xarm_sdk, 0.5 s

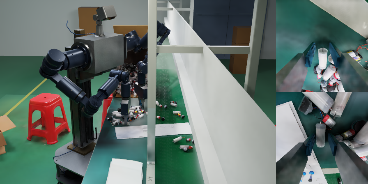R 241 -54 20, -1 1 -100, -49 87 1, 30. L 174 227 16, 0 1 -100, 85 -53 0, 31. Camera 1254 -1414 842, -53 78 -34, 83 56 0
right.set_servo_cartesian([240.8, -53.7, 20.0, 179.5, 0.0, -150.3])
right.set_gripper_position(282)
left.set_servo_cartesian([173.6, 227.2, 16.3, -179.7, -0.7, 58.2])
left.set_gripper_position(286)

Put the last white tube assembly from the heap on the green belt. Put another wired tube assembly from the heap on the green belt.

right.set_servo_cartesian([241.6, -53.5, 19.4, 179.4, 0.1, -150.4])
right.set_gripper_position(273)
left.set_servo_cartesian([171.9, 222.2, 16.8, -179.8, -0.5, 58.1])
left.set_gripper_position(273)
